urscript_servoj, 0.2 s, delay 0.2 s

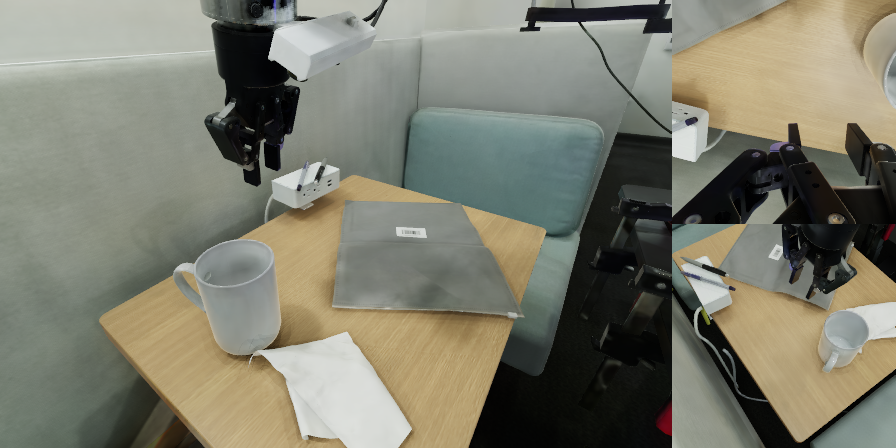R joints 23 30 -4 -108 -17 147 28, 636 199 195, 17 -12 -98, -5 99 -13, 39. Camera 350 491 353, 44 -73 -52, -86 -51 0
servoj([0.3940, 0.5249, -0.0674, -1.8783, -0.2966, 2.5582, 0.4943])
rq_move(142)

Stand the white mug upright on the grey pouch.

servoj([0.2713, 0.6308, 0.1325, -1.7092, -0.1574, 2.3832, 0.0433])
rq_move(144)
